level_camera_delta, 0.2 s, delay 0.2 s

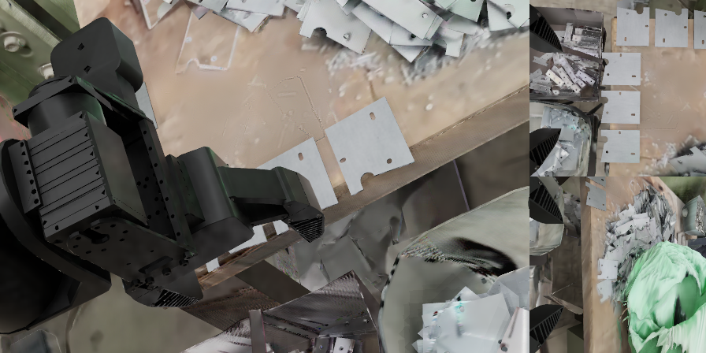R -50 585 298, -22 58 78, 96 0 27, 94. L -331 639 282, -4 99 10, 95 0 31, 91. Camera 702, -41 80 44, 89 45 0

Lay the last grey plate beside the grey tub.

L498488468501501500503
